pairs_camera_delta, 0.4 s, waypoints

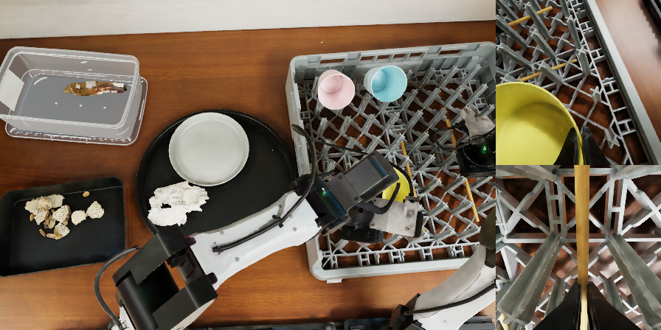R 467 14 882, 0 37 93, 100 -7 3, 6. L 251 103 765, 67 26 70, -18 97 -19, 6. Camera 894, -1 -36 -93

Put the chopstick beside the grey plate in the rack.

R: position x=+3 y=+4 z=-2 rotation rx=+0.2 ry=+0.6 rz=-0.5 grip=-6 | L: position x=+6 y=+0 z=-3 rotation rx=+0.1 ry=+0.7 rz=+0.7 grip=-6
